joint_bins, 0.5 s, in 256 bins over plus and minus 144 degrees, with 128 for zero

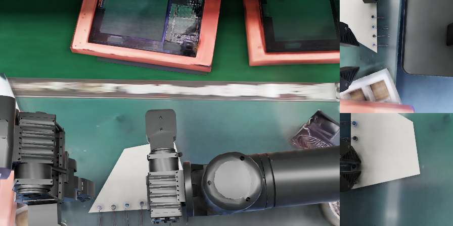R joints -62 -30 96 -122 -144 -2 -85, 252 -4 19, 0 0 -100, 8 -100 0, 15. L joints -124 55 -134 -140 -5 -5 -68, 251 169 126, 0 0 -100, -7 100 0, 37. Camera 159 -3 869, 31 0 -95, 1 -100 0

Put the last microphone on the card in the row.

126 127 127 126 127 130 127 40 128 128 128 128 128 128 128 90
